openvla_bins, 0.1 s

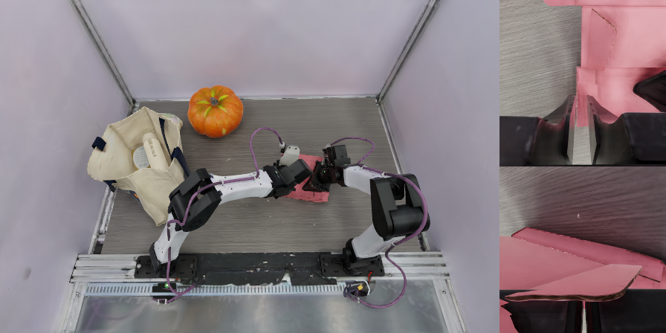R 215 77 1043, -39 11 91, 85 43 31, 0. L 127 51 1009, 16 -23 96, 98 14 -13, 14. Camera 962, -2 -50 -87

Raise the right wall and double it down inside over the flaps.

128 128 128 128 128 128 0 128 128 128 128 128 128 38
